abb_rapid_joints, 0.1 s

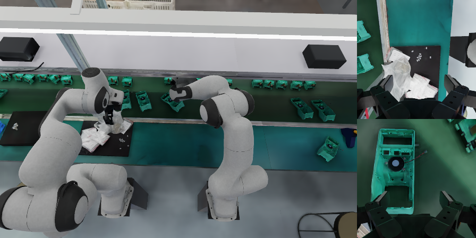R joints 13 37 8 -106 -1 151 -72, 629 -46 68, 12 13 -98, 74 -68 0, 82. L joints 0 -40 -1 -153 1 111 45, 324 304 313, -3 2 -100, -100 1 3, 85. Camera -164 -49 1202, 48 1 -88, 3 -100 1
T_ROB_R: MoveAbsJ [13.3,36.6,8.5,-106.2,-0.9,151.4,-71.8], vmax, fine, tool0;
T_ROB_R: g_MoveTo 82.3;
T_ROB_L: MoveAbsJ [-0.2,-40.2,-0.7,-153.5,0.6,111.5,44.8], vmax, fine, tool0;
T_ROB_L: g_MoveTo 85.0;

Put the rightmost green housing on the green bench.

T_ROB_R: MoveAbsJ [14.2,37.4,8.2,-106.6,-1.2,152.7,-70.0], vmax, fine, tool0;
T_ROB_R: g_MoveTo 46.4;
